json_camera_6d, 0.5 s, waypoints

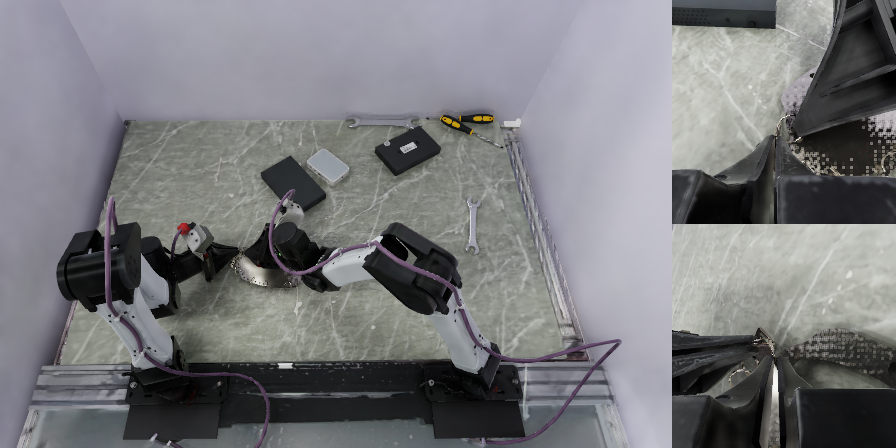R -202 64 1032, -71 -28 64, 64 11 76, 4. L -243 63 1023, 78 -43 46, 62 66 -43, 3. Camera 957, 3 -51 -86
{"right": {"position": [-0.202, 0.064, 1.032], "rotation": [0.283, -0.954, -0.102, 0.643, 0.110, 0.758], "gripper": 0.004}, "left": {"position": [-0.243, 0.063, 1.023], "rotation": [0.115, -0.616, -0.780, 0.620, 0.658, -0.428], "gripper": 0.003}}

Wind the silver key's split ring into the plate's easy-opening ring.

{"right": {"position": [-0.203, 0.071, 1.038], "rotation": [0.259, -0.960, -0.104, 0.647, 0.093, 0.757], "gripper": 0.000}, "left": {"position": [-0.244, 0.066, 1.028], "rotation": [0.111, -0.623, -0.774, 0.629, 0.647, -0.431], "gripper": 0.016}}
